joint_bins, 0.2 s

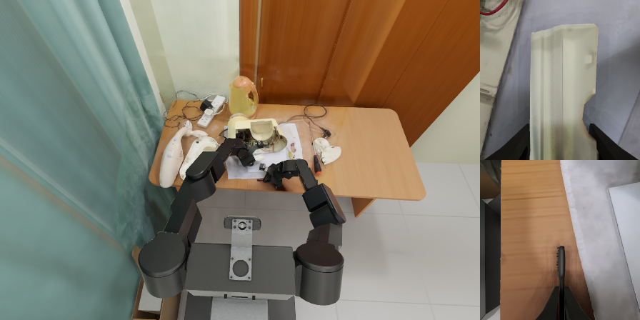R joints -44 19 39 -51 -23 68 38, 506 -100 13, 6 57 -82, 99 -10 0, 4. L joints 66 5 -76 14 50 -42 -43, 608 -20 29, 15 -33 -93, -91 -42 0, 44. Camera -139 -5 1194, 54 3 -84, 4 -100 0

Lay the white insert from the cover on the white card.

128 128 128 128 128 128 127 0 128 128 128 127 128 127 129 102
